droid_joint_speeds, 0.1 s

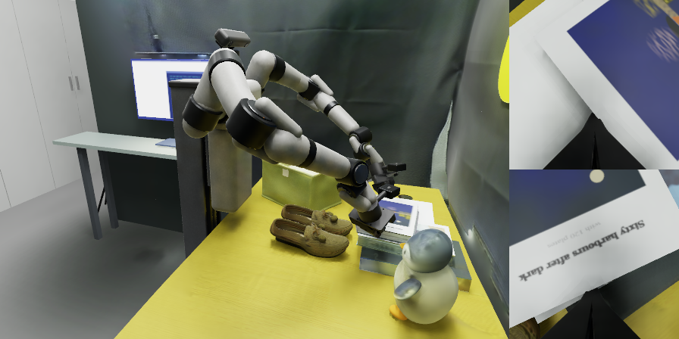R joints -59 45 -77 -97 56 32 -8, 504 -82 93, 32 42 -85, 82 -57 3, 0. L joints -56 53 -75 -89 55 17 -15, 543 165 91, 43 -48 -77, -75 -66 -2, 0. Torso joints 600. Base. Camera 442 -926 567, -32 88 -34, 94 34 0

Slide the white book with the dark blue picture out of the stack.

[0.00, 0.13, -0.06, -0.14, 0.01, -0.04, 0.05, 1.00, -0.02, 0.02, -0.04, -0.07, -0.02, -0.01, -0.04, 1.00, 0.000, 0.000, 0.000, 0.00]
